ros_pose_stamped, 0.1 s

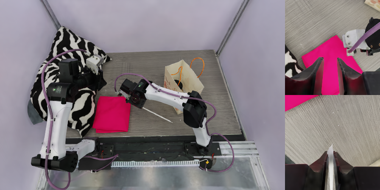R 235 49 115, 21 20 -96, 89 -44 10, 8. L 265 216 339, 68 -49 -55, -58 -82 1, 23. Camera -170 9 952, 50 2 -87, -1 -100 -3
right_pose: {position: {x: 0.2352, y: 0.0486, z: 0.1145}, orientation: {x: -0.836, y: -0.528, z: -0.145, w: 0.029}}
right_gripper: {position: 0.0078}
left_pose: {position: {x: 0.2654, y: 0.2156, z: 0.3388}, orientation: {x: 0.840, y: -0.265, z: 0.449, w: 0.148}}
left_gripper: {position: 0.0227}

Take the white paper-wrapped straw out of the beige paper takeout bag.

right_pose: {position: {x: 0.2334, y: 0.0691, z: 0.0790}, orientation: {x: -0.810, y: -0.580, z: -0.081, w: 0.015}}
right_gripper: {position: 0.0032}
left_pose: {position: {x: 0.2653, y: 0.2155, z: 0.3388}, orientation: {x: 0.840, y: -0.266, z: 0.449, w: 0.148}}
left_gripper: {position: 0.0237}
